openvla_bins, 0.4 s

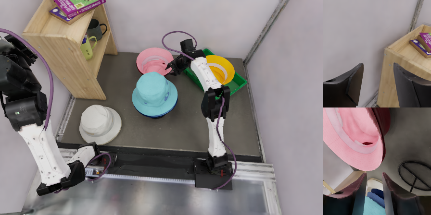R 42 -215 1006, -41 0 91, 54 80 24, 25. L -472 -186 535, -61 -77 19, 79 -57 21, 50. Camera 958, 0 -47 -88

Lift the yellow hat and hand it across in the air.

173 146 99 147 144 160 110 128 128 128 128 128 128 149
